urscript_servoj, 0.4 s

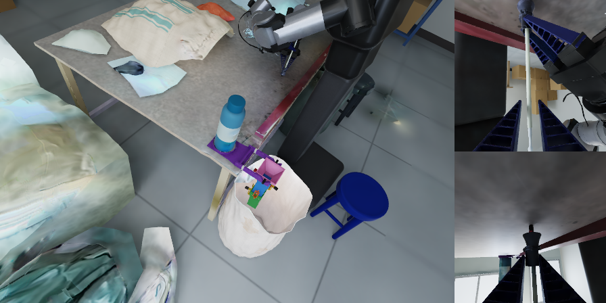R joints -39 -34 52 -74 -99 69 -8, 220 -9 55, -38 62 -68, -86 -50 2, 22. L joints -50 37 -52 -80 112 83 6, 216 -10 175, -57 -58 -57, 71 -70 0, 27. Camera -246 1158 868, 29 -51 -81, -72 -67 17
servoj([-0.6789, -0.5958, 0.9105, -1.2959, -1.7331, 1.2106, -0.1371]) # right
rq_move(200) # right
servoj([-0.8778, 0.6452, -0.9005, -1.4048, 1.9525, 1.4567, 0.0975]) # left
rq_move(189) # left

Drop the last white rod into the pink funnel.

servoj([-0.6789, -0.5957, 0.9105, -1.2957, -1.7331, 1.2106, -0.1398]) # right
rq_move(255) # right
servoj([-0.8797, 0.6403, -0.9010, -1.4003, 1.9510, 1.4623, 0.1010]) # left
rq_move(255) # left
